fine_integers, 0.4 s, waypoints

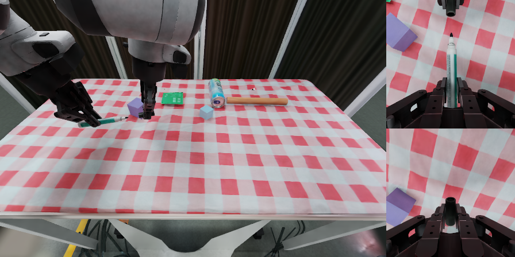R 442 115 95, -7 23 -97, -96 -28 1, 14. L 402 249 100, 8 -26 -96, -96 -28 0, 14. Camera 105 -19 369, 70 0 -71, 1 -100 1
44167,11477,9502,-23888,17969,2963,1362,40232,24932,9988,23621,-17808,3295,1421

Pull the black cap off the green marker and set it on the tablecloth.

43904,-4105,9311,-23868,17965,2961,40,41831,20870,9123,23618,-17772,3308,2
